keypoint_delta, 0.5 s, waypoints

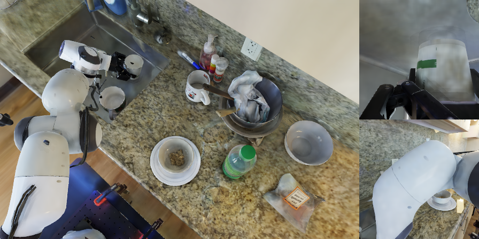R -227 1042 673, 69 70 16, -23 1 97, 73. Camera 933, 0 93 37, 100 0 0

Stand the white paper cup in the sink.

R501520499499502497497501506
